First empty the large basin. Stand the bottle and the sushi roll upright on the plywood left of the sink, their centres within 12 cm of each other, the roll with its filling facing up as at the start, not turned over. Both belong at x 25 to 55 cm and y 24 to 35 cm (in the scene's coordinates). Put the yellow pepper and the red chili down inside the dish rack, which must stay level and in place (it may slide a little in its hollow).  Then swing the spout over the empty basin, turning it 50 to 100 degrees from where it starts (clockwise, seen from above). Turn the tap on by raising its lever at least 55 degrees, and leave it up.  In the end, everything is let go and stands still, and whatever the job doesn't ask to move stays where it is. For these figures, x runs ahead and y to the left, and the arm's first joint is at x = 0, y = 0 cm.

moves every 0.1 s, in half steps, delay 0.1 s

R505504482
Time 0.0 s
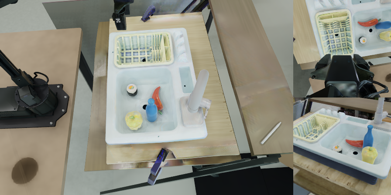C562 R483594358507600494507505600056

R509500468
R517506447503502499500
R525506435506504499500
R523506441506506499500
R523506441506506499500
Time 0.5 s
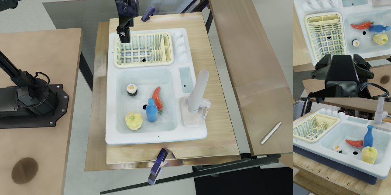C562 R486596347506600494506506600056

R526508438506504502500
R529510433506506502500
R530512431506506499487
R530512431506506499487
R530512431504506500493
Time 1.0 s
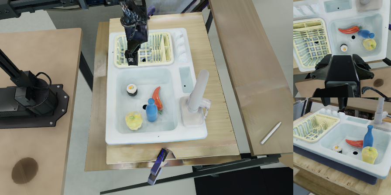C562 R490599331503600497506503600048

R531514430504506500500
R532512435506504499500
R530508443506504499500
R523504457504504498500
R519504467
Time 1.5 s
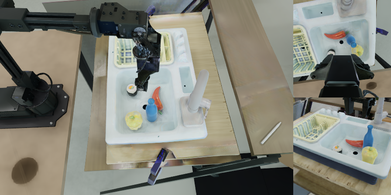C562 R496604316498600499508501600044

R517502473
R518502476
R516500482
R514498485503502495500
R514498490
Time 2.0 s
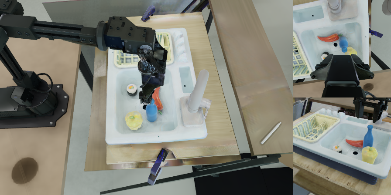C562 R497606309497600500508500600044

R513500494
R512504496
R511508498
R508506498
R508500503
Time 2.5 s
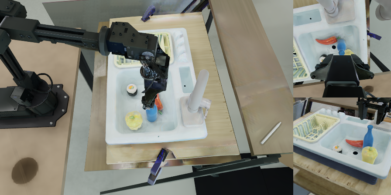C562 R499608307499600500509500600044

R508496503
R506496502
R506496502
R507496504
R505496503
R503498499
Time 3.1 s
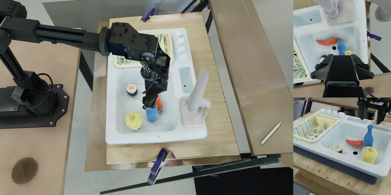C562 R499608308500600501509499600044

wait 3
R500516500
R497534501
R496538500
R496538500
R497528501
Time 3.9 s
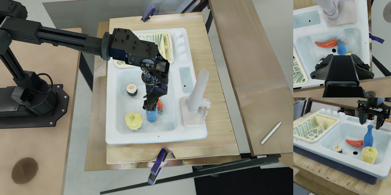C562 R500613308502600501509499600044

R496522500
R496516500
R497512501
R497510501
R497508501
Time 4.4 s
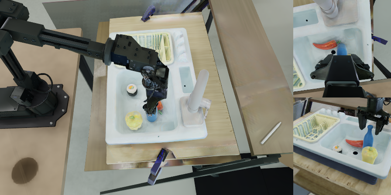C562 R500617308502600501509499600044

R497506501501502503460
R497504501501500503460
R496504500501500503470
R497500501500500500485
R497502501500500500486
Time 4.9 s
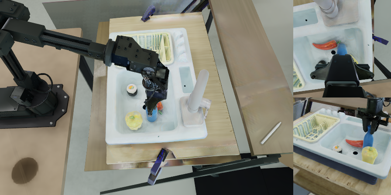C562 R500618308501600501509499600014

R498502499500500500486
R503478499
R506456499
R503440499
R500428500
R497440501
R497452501
R497468501
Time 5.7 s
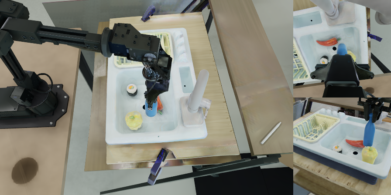C562 R500607308500600501509499600014

R498484499
R500490500
R500490500
R500490500
R498490499
R498494499
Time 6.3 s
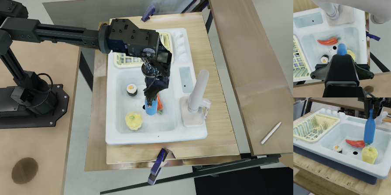C562 R500605308500600501509499600014

R499496502
R500496500
hold
hold
hold
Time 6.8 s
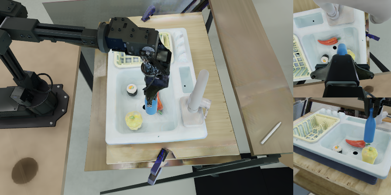C562 R500604308501600501509499600014

hold
R495490511499502502490
R491482525
R488480549500504500490
R483480567501506498490
R482486572
R480492572500502500490
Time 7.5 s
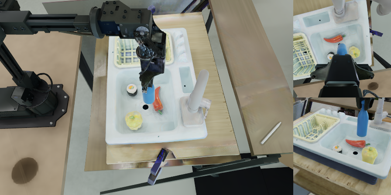C562 R498599315503600501513499599014

R478496579499504502490
R478496579499504502490
R484498559
R484502559499500502490
R483502567499506502490
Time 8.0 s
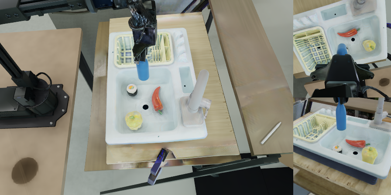C562 R494597331503600502518498598014

R481500578499504502490
R484500559
R487502558499500502490
R486502567499506502490
R484504577498504503490
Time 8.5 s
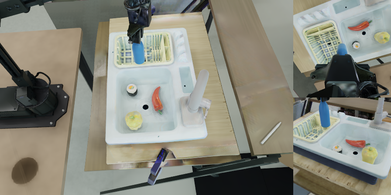C562 R491596346503600502524497597014

R488504559
R493504559497502501490
R493504567497508501490
R489504581499504502490
R490506560
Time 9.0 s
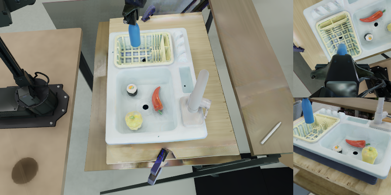C562 R488596361502600502530497595014

R493506559497502501490
R493506567497508501490
R491506580500506500490
R492510557
R494518553497500501490
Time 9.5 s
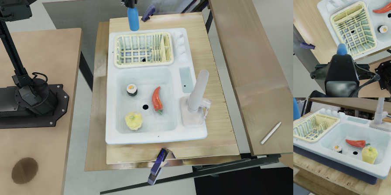C562 R487595377502600503534496594014

R495524563497506501490
R496528573497506501490
R493546569496504502490
R494558561496504502490
R497554546499504502490
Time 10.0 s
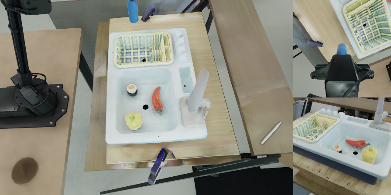C562 R486601391501600502539498592014

R500562533
R501566524499504497490
R496562517
R496544509497502501490
R497536505
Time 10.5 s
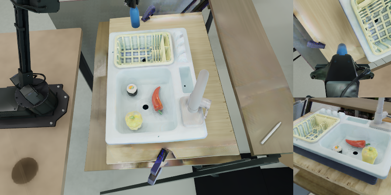C562 R486613397502600502542497591014

R500538504
R498536503
R498526503
R497524501
R499524502
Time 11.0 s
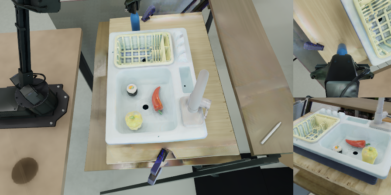C562 R486618397502600502542497591014

R499526502
R499520502
R499518502
R499520502
R499520502
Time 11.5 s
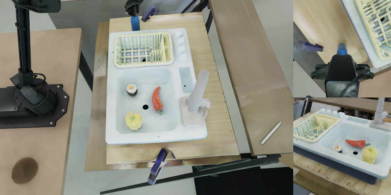C562 R486621397502600502542497591014

R499520502
R499516502
R499514502
R500512504
R499510502
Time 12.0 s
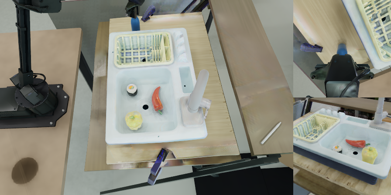C562 R486623397502600502542498591014

R499510502
R499510502
R499508502
R498504503
hold
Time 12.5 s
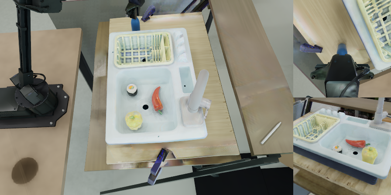C562 R486624397502600502542497591014

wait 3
R500500500500502500520
R501502498500502500520
R500500500500500500515
hold
hold
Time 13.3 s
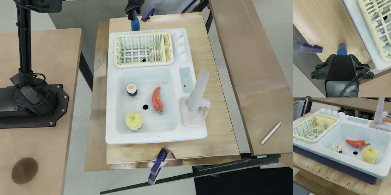C562 R486624398502600502543497590033

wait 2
R502472501
R505444503
R507436493503504499500
R509434479504510498500
R514450452504516498500
